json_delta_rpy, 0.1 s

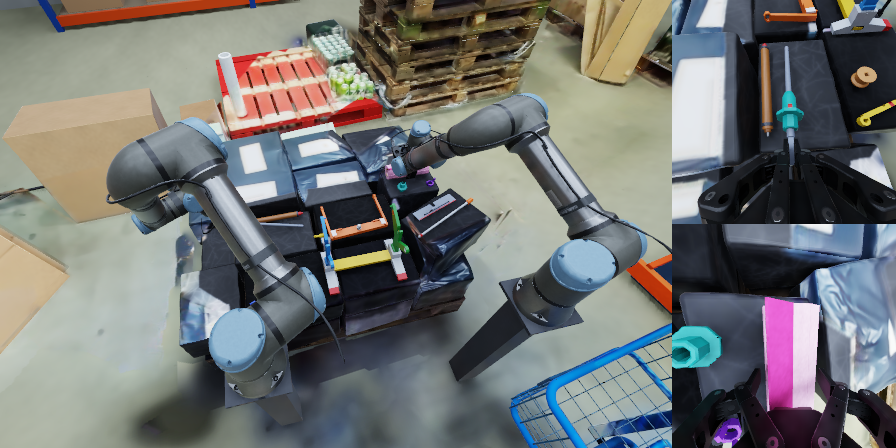R 812 -326 35, 26 -2 -97, 97 -2 26, 85. L 638 495 70, -3 -44 -90, -100 7 0, 9. Camera -264 245 1146, 59 -12 -79, -22 -98 -1

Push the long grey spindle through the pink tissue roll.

{"right": {"position": {"x": -0.1, "y": 0.2, "z": -0.3}, "grip": 0.95}, "left": {"grip": 0.00}}
